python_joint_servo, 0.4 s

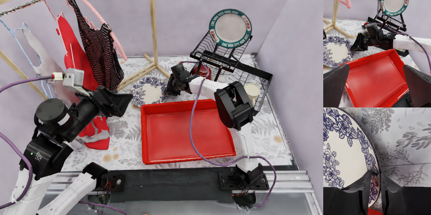R joints 30 129 93 -14 -4 48, 465 12 35, 53 38 -76, -11 -85 -51, 16. L joints -27 36 61 -29 4 -27, 202 168 392, 86 -51 -6, -43 -78 45, 91. Camera -128 22 850, 52 2 -86, 0 -100 -3
right.servo_j([0.529, 2.254, 1.627, -0.236, -0.065, 0.830])
right.gripper.move(0.016)
left.servo_j([-0.465, 0.630, 1.069, -0.503, 0.078, -0.472])
left.gripper.move(0.091)

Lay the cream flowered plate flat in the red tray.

right.servo_j([0.617, 2.202, 1.799, -0.486, 0.178, 1.070])
right.gripper.move(0.001)
